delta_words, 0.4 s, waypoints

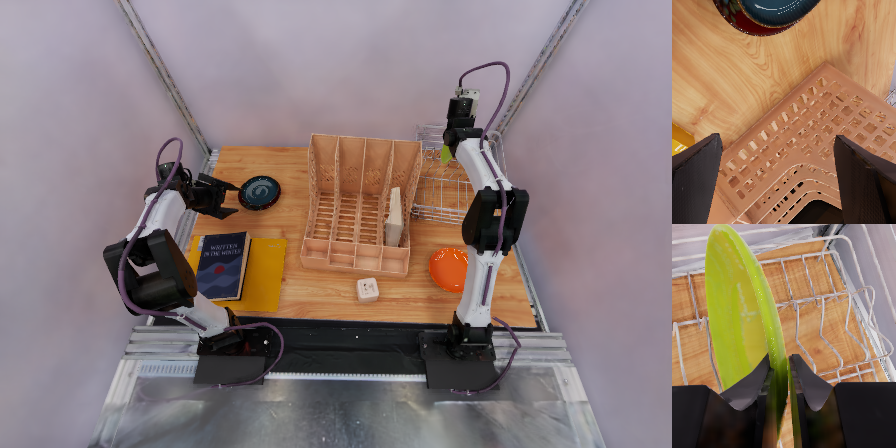R 403 648 714, 47 46 75, 88 -25 -41, 7. L -322 698 505, 26 75 60, 28 -66 70, 60. Camera 855, -1 86 51, 100 1 0

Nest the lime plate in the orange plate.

R right 6 up 40 near 2 tipaway 4 cw 1 tipright 1 close 7 L left 1 down 1 tipnear 1 open 1
